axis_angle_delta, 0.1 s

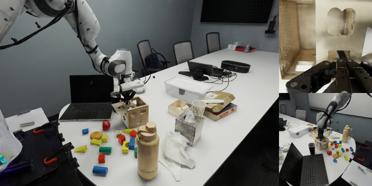R 625 83 124, 1 1 -100, -97 23 -1, 0. Camera 122 -653 635, 57 69 -44, 77 -64 -1

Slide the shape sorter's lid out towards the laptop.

position: -1.6 0.1 4.0; rotation: -0.46 0.33 -0.83 1.3
